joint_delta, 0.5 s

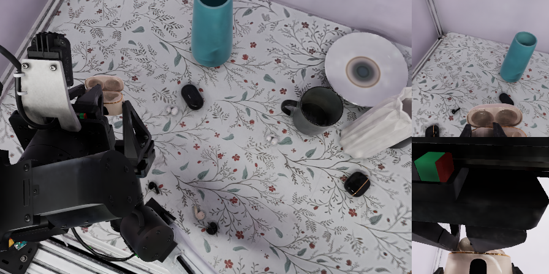R joints 71 154 121 85 32 -42, 285 170 318, 67 33 67, 35 -93 12, 54. L joints -58 97 112 -83 -56 -66, 289 187 352, 82 25 -51, 30 -95 2, 17. Camera 185 -14 757, 25 10 -96, 37 -93 0

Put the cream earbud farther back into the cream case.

R500500500500501500496 L499501498499497500515
